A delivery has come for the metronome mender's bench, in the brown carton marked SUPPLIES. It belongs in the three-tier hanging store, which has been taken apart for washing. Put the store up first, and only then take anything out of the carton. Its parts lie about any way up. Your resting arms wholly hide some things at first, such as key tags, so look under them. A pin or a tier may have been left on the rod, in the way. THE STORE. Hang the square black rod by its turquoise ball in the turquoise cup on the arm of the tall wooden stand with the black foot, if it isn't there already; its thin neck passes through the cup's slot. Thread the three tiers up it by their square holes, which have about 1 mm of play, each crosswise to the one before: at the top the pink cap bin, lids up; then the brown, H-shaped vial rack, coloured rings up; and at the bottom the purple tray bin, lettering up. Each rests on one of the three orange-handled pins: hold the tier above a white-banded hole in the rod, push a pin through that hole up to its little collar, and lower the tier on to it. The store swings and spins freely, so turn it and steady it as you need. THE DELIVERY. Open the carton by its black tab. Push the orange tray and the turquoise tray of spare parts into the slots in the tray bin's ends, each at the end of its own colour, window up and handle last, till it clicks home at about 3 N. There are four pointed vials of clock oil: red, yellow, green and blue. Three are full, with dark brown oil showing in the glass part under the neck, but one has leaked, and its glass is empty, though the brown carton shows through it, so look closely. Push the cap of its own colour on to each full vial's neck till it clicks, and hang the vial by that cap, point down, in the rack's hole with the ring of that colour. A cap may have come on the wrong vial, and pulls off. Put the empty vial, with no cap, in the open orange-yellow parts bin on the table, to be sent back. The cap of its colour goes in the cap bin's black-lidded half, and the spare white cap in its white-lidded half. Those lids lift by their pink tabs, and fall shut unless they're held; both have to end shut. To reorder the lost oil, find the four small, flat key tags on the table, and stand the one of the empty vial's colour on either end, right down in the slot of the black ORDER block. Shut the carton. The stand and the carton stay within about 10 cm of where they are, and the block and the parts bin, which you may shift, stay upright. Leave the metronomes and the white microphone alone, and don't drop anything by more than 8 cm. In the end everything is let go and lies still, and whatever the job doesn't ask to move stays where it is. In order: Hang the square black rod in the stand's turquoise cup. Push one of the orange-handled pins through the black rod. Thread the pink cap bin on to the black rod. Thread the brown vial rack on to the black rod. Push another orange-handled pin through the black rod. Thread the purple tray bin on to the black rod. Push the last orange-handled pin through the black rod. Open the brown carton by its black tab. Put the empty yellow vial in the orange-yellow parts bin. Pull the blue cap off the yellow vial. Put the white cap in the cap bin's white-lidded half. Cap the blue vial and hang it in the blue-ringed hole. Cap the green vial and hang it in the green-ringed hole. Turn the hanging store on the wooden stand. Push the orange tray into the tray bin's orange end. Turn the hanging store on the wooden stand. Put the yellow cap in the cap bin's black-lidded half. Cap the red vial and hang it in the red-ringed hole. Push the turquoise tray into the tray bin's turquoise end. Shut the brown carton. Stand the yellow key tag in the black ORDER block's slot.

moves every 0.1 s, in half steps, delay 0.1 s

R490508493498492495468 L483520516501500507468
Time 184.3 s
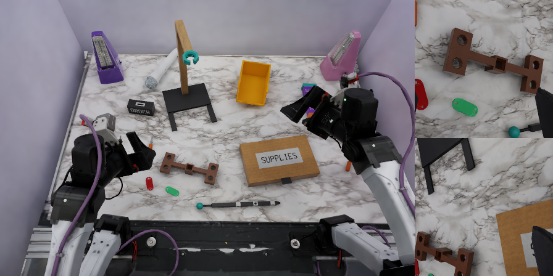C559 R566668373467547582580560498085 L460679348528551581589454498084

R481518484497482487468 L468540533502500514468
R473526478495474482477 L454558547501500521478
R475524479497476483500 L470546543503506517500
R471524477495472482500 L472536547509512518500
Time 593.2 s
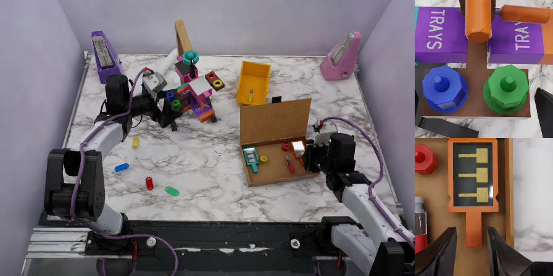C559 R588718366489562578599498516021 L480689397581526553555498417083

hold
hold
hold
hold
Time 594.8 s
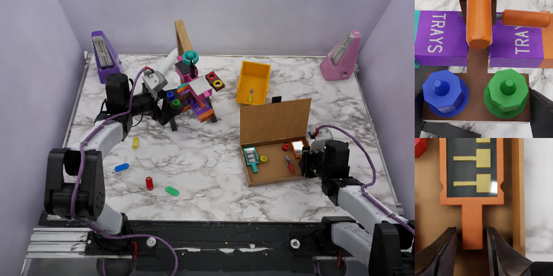C559 R588727365489563577599499516021 L481689398581525553555499417071

R500498504
hold
hold
R501498503502500501485
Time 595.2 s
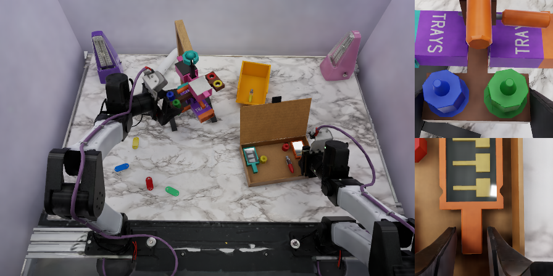C559 R588727366489562577599498516021 L481689398581525553555498417071

R502498501502500501485
R500500500500500500491
R500500500500500500493
R500500500500500500493
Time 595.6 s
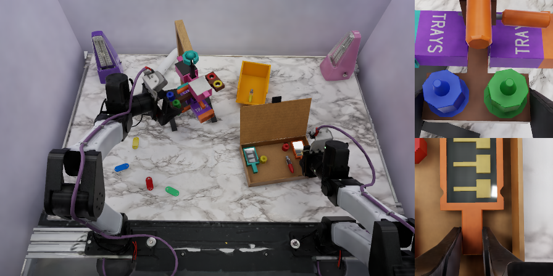C559 R588727366489562578599498516014 L481689397581526553555498417071

R500500500500500500493
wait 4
R501468503
R501436507504500502490
R500424504502500501490
R500418504
R499448497
R500478491491500500490
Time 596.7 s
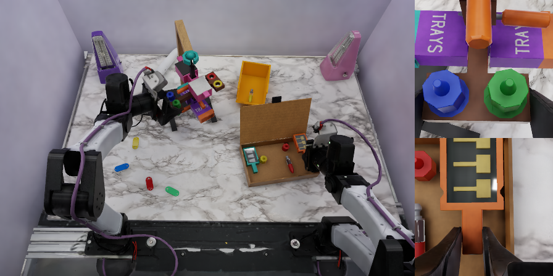C559 R588718367489559580599498516014 L481689397581526553555498417071

R500492491491500500490
R499488497
R500482504
R499478506
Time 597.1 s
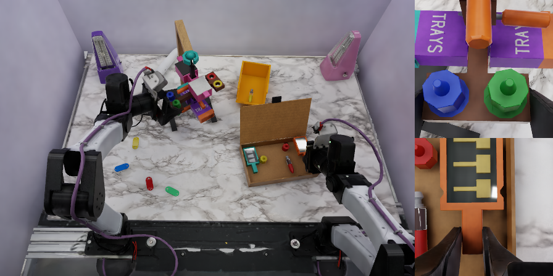C559 R588719365489563577599498516014 L481689397581526553555498417071

R500478509
R500486504
hold
hold
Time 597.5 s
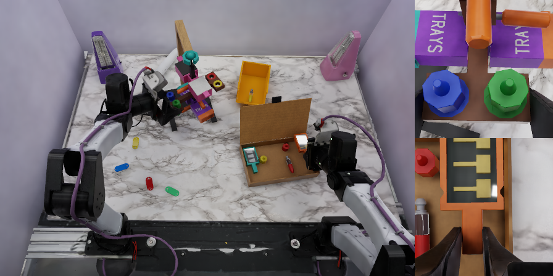C559 R588716366489562578599498516014 L481689397581526553555498417071

hold
hold
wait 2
R465472494502496501490
R431446486502490501490
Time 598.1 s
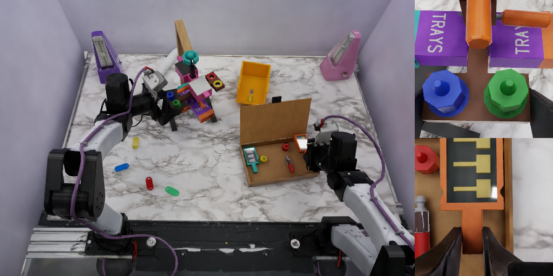C559 R588716366489562577599499516014 L481689397581526553555498417071

R410436480501488498490
R412444479499490497490
R441472475493500496490
R451490473489504495490
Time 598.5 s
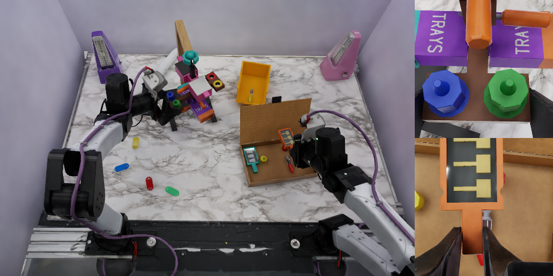C559 R572705364477559578596499528014 L481689397581526553555498417071

R448490474490504493490
R442484478495502493490
R436480480496502494490
R437480482499504493490
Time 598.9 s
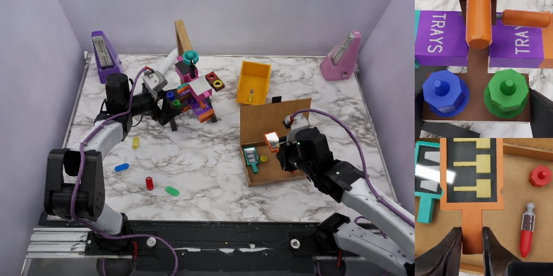C559 R560701359474561574594500534014 L481689397581526553555498417071

R439482483499504493490
R436484486501502494490
R436486489503502495490
R442488491503502495490
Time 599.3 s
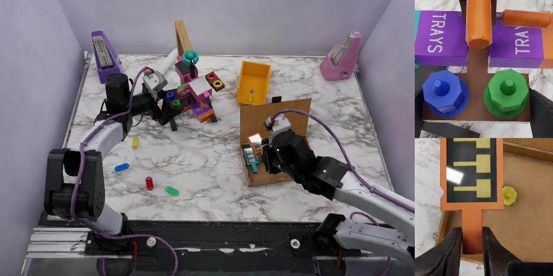C559 R547698355470562572592499539014 L481689397581526553555498417071

R436488499504500497490
R433488509505498498490
R432488515507498499490
R431500535507492499490
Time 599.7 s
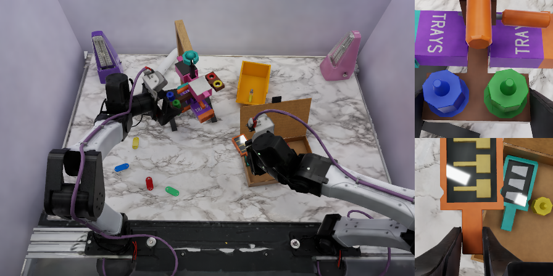C559 R536696354467563571590499543014 L481689397581526553555498417071

R429508552508488502490
R442510554508488502490
R447512556508486502490
R453506555507484504490
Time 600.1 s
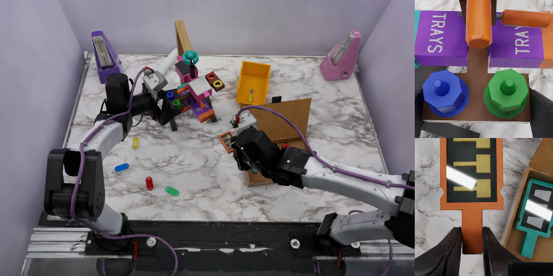C559 R528699358465564569589498546014 L481689397581526553555498417071

R454502556509486504490
R459504551507486504490
R467502535508488502490
R471498530508490502490
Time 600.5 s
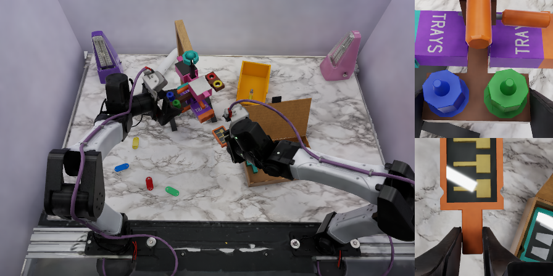C559 R523701365462563568587499550014 L481689397581526553555498417071

R475494528508492502490
R476494530508494502490
R479496530506496501490
R483498525506496501490
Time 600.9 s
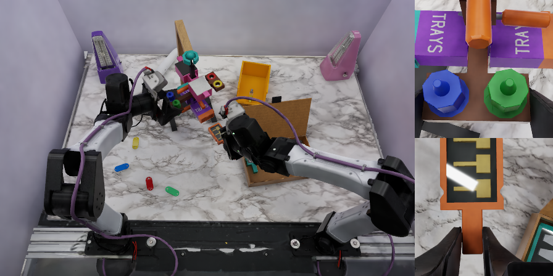C559 R521701368460562567585499552014 L481689397581526553555498417071

R483496525
R483494525504498500490
R483494525505500498490
R486496520
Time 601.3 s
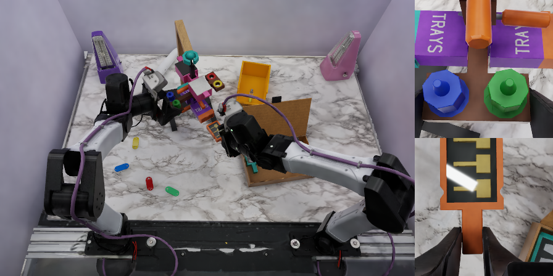C559 R519701370460562567585499552014 L481689397581526553555498417071

R493502514
R497504510
R497504510
R497504510
R497504510
R497502510
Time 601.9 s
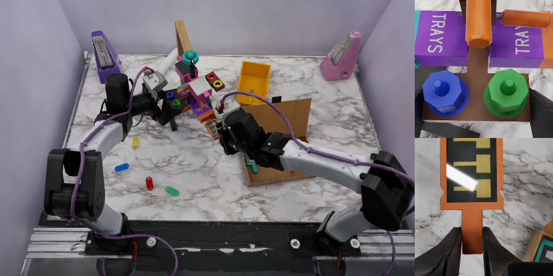C559 R518701371460562568585499552014 L481689397581526553555498417071

R498498508
R498492508
R499492506
R500494504
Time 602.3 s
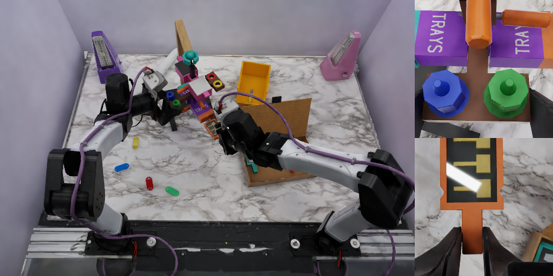C559 R518701372460562568585497553014 L481689397581526553555498417071

hold
hold
hold
hold
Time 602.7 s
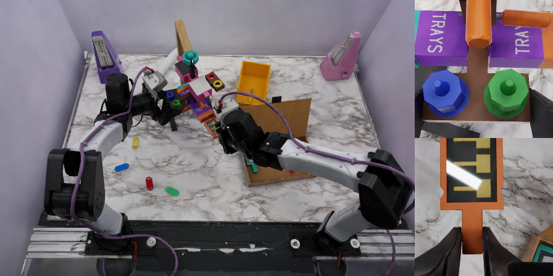C559 R517701372460561569585497552014 L481689397581526553555498417071

R500502504
R499502511
R500502509
R499504506
R498504499
R498504499
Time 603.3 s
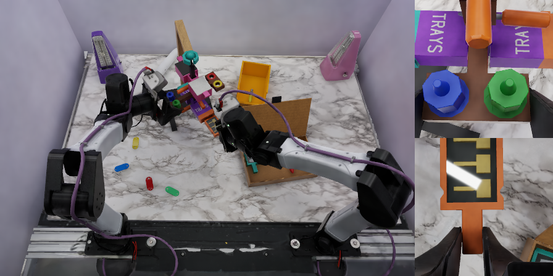C559 R518701374461561569586497551014 L481689397581526553555498417071

R498504499
R498504499
R498504499
R498504499
R496502498
R497502496
R497502496
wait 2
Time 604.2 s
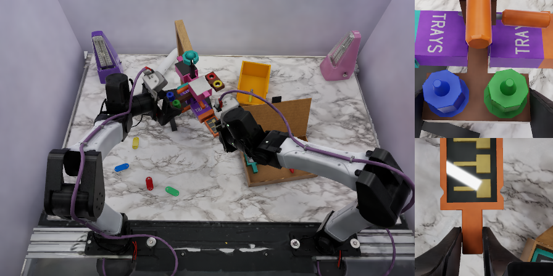C559 R518701374461561569585497552014 L481689397581526553555498417071

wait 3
R496498498
R493494496
R495494497
R496494498
hold
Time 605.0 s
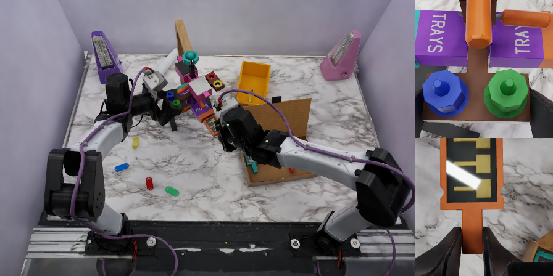C559 R517700374460560569585497552014 L481689397581526553555498417071

hold
hold
hold
hold
R502502496
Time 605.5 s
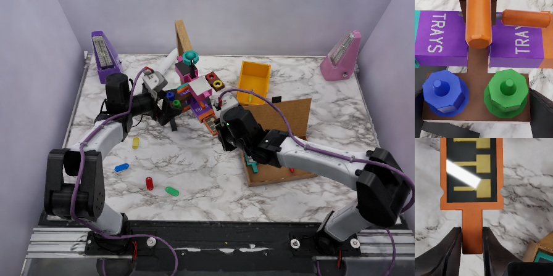C559 R517700374460560569585497552014 L481689397581526553555498417071

R504506496
R505506498
R505506498
R504504500
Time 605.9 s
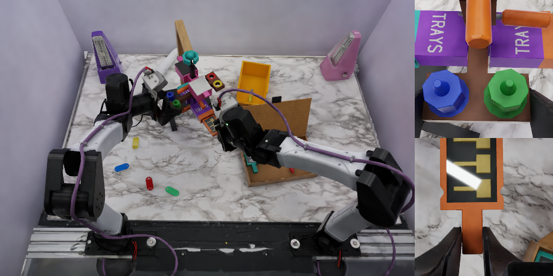C559 R517700374460561569585497552014 L481689397581526553555498417071

hold
hold
hold
hold
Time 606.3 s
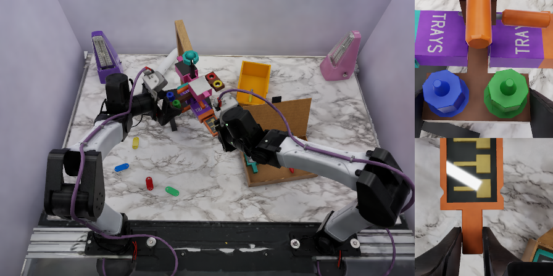C559 R517700374461561569585497552014 L481689397581526553555498417071

R498500504
R496500507
R493500510
R492496512
R493492514
R493492514
